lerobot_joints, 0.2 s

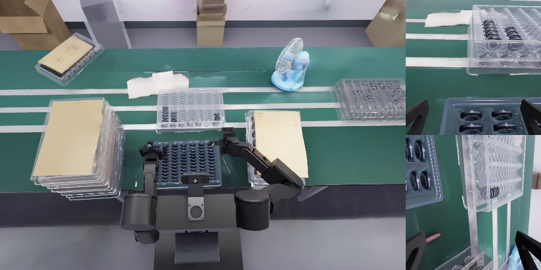R joints -31 40 44 -111 -4 35 56, 448 -158 174, 71 21 -68, 70 -6 71, 99. L joints -4 -5 2 104 6 -1 -32, 444 229 107, 92 -1 -38, 0 -100 2, 99. Camera -145 -7 1360, 46 -3 -89, -4 -100 1
{"right_j1.pos": -31.4, "right_j2.pos": 40.1, "right_j3.pos": 44.1, "right_j4.pos": -111.4, "right_j5.pos": -4.3, "right_j6.pos": 35.1, "right_j7.pos": 56.3, "right_grip.pos": 99, "left_j1.pos": -4.3, "left_j2.pos": -4.5, "left_j3.pos": 2.3, "left_j4.pos": 104.1, "left_j5.pos": 6.0, "left_j6.pos": -0.7, "left_j7.pos": -32.5, "left_grip.pos": 99}

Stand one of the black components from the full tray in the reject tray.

{"right_j1.pos": -38.7, "right_j2.pos": 38.3, "right_j3.pos": 51.3, "right_j4.pos": -106.0, "right_j5.pos": -16.6, "right_j6.pos": 36.9, "right_j7.pos": 58.4, "right_grip.pos": 99, "left_j1.pos": -4.3, "left_j2.pos": -4.8, "left_j3.pos": 2.5, "left_j4.pos": 104.2, "left_j5.pos": 6.2, "left_j6.pos": -0.9, "left_j7.pos": -32.6, "left_grip.pos": 99}
